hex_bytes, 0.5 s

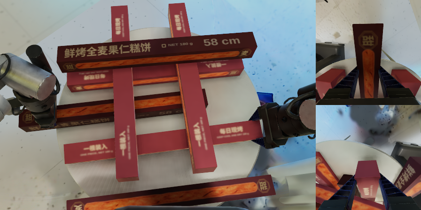R 311 833 235, -21 97 13, 13 16 -98, 56. L -311 857 285, -12 99 -1, -13 0 99, 53. Camera 901, 2 93 36, 100 -2 0

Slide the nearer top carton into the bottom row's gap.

80080080080080080083849A7F979D7FF7F880E8AE
